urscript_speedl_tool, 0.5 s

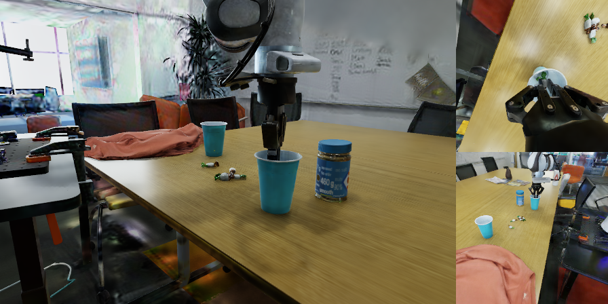R 93 157 595, -1 100 0, 33 1 94, 18. Camera 267, 0 23 97, 100 0 0

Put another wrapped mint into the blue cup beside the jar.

speedl(in_tool([0.000, 0.001, 0.003, 0.01, -0.01, 0.01]), a=5)
rq_move(159)
